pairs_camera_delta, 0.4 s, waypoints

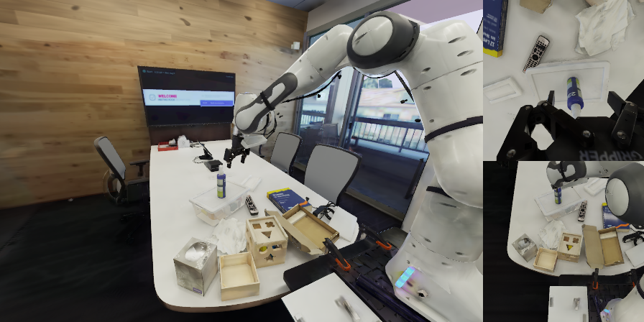R -28 23 883, -13 87 48, -71 25 -66, 88. Camera 656, 2 -94 -34

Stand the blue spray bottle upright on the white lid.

position x=-6 y=-10 z=-3 rotation rx=-0.5 ry=+0.0 rz=+1.6
